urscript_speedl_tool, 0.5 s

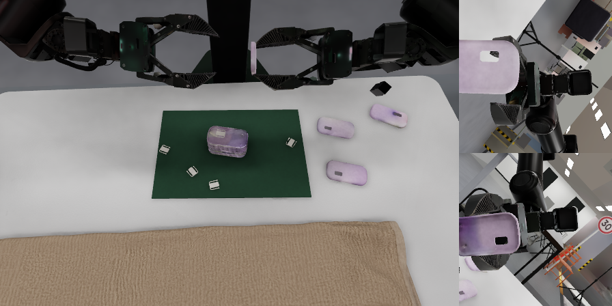R -25 352 386, 100 7 -4, -8 68 -73, 61. L 48 369 389, -100 9 3, -3 -61 80, 46. Camera 559, 0 88 47, 100 1 0

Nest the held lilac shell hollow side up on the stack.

speedl(in_tool([-0.001, -0.002, 0.011, 0.12, 0.03, -0.08]), a=5) # right
rq_move(87) # right
speedl(in_tool([0.001, 0.009, 0.035, -0.02, 0.12, -0.05]), a=5) # left
rq_move(158) # left
